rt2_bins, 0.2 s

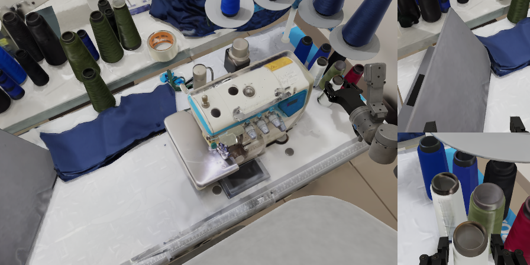R 394 -531 96, 86 -30 -42, -33 -94 -1, 42. L 354 438 310, 73 -31 -61, -38 -93 2, 72. Camera 123 49 882, 36 -18 -91, -45 -89 0

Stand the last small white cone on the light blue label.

0 128 128 128 128 128 128 100 128 128 128 128 128 128 0
